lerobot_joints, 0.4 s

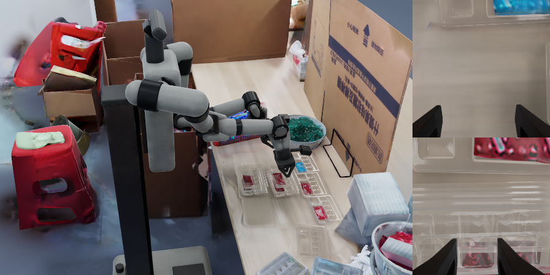R joints 8 -41 1 -80 -33 72 8, 531 1 72, 23 0 -97, -3 -100 0, 28. L joints 12 -3 -6 -118 -22 82 -16, 511 164 111, 43 -2 -90, -5 -100 0, 51. Torso joints 709. Base. Camera -23 -1448 1283, 13 82 -56, 99 -15 0
{"right_j1.pos": 7.9, "right_j2.pos": -40.6, "right_j3.pos": 0.6, "right_j4.pos": -80.3, "right_j5.pos": -33.1, "right_j6.pos": 72.4, "right_j7.pos": 8.0, "right_grip.pos": 31, "left_j1.pos": 12.1, "left_j2.pos": -2.8, "left_j3.pos": -5.6, "left_j4.pos": -118.5, "left_j5.pos": -22.2, "left_j6.pos": 82.2, "left_j7.pos": -15.6, "left_grip.pos": 57, "t1.pos": 709.2, "forward.pos": 0.0, "left.pos": 0.0, "turn_left.pos": 0.0}

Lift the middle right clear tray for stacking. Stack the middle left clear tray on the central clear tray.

{"right_j1.pos": 6.4, "right_j2.pos": -40.9, "right_j3.pos": 3.8, "right_j4.pos": -76.4, "right_j5.pos": -33.2, "right_j6.pos": 69.3, "right_j7.pos": 8.2, "right_grip.pos": 29, "left_j1.pos": 12.1, "left_j2.pos": -2.8, "left_j3.pos": -5.6, "left_j4.pos": -118.6, "left_j5.pos": -22.1, "left_j6.pos": 82.2, "left_j7.pos": -15.6, "left_grip.pos": 58, "t1.pos": 709.2, "forward.pos": 0.0, "left.pos": 0.0, "turn_left.pos": 0.0}
